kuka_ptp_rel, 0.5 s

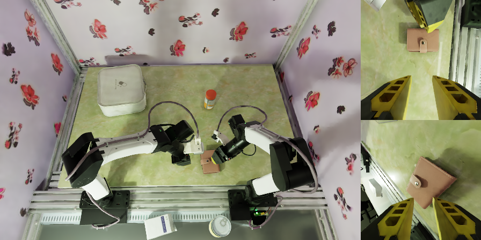R joints 13 83 37 -48 -34 -21, 160 -170 47, -19 53 -83, 50 -67 -54, 33. L joints -61 94 62 -33 12 22, 159 -36 98, 3 -45 -89, -100 -9 1, 36. Camera -170 0 972, 50 -1 -87, -1 -100 0

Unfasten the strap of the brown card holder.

R: PTP_REL {A1 -6.65, A2 -0.25, A3 -4.14, A4 2.91, A5 -6.92, A6 7.77}
R: GRIP(34.3)
L: PTP_REL {A1 -2.61, A2 8.03, A3 5.02, A4 3.16, A5 -1.12, A6 -1.83}
L: GRIP(36.0)
